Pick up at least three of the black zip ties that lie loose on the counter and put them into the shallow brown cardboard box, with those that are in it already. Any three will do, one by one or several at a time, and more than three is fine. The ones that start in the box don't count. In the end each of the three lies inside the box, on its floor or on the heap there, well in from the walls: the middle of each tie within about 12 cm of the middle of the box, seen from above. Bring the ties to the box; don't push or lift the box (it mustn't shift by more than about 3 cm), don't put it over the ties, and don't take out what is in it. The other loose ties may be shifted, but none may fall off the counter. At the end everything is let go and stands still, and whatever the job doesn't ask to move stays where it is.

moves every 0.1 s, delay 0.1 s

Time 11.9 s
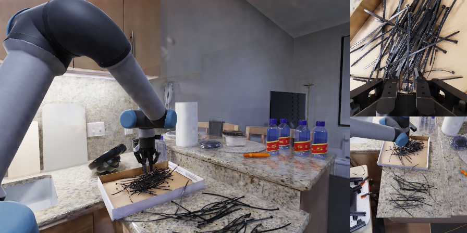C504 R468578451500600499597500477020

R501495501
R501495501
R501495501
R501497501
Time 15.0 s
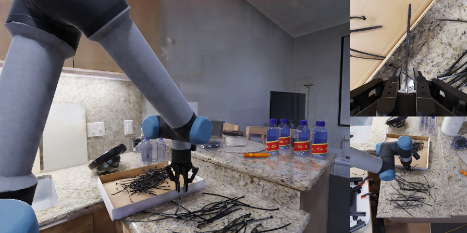C504 R507582409500600500596500471020

R499506500
R499506500
R499507501
R499507501
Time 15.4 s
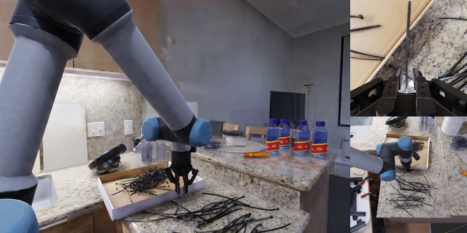C504 R507584409500600500595500470020

R499506501
R499505500
R499505500
R499505500
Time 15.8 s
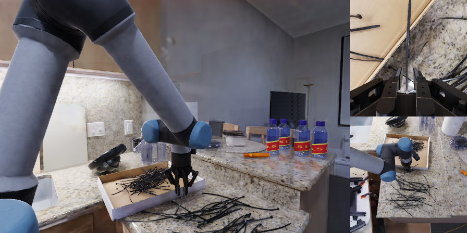C504 R507585409500600500595500470020

R499505500
R499504500500501501500
R499504500
R499504500
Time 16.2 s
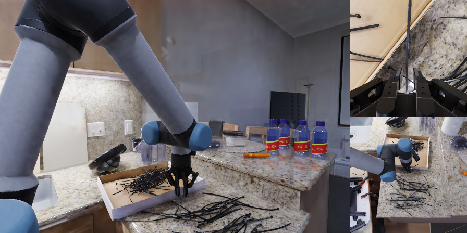C504 R507586409500600500595500470020

R500504500
R500505500
R500505500
R500505500
